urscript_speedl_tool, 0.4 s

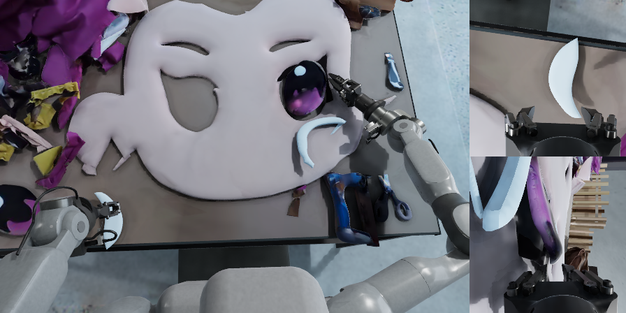R 322 1019 601, -59 23 77, -19 -97 14, 26. L -361 955 152, -5 96 26, -98 0 -18, 76. Camera 1076, 0 95 30, 100 0 0

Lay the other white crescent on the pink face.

speedl(in_tool([-0.014, 0.020, -0.013, 0.00, 0.00, 0.00]), a=5) # right
rq_move(178) # right
speedl(in_tool([0.007, 0.003, 0.016, 0.00, 0.00, 0.00]), a=5) # left
rq_move(38) # left
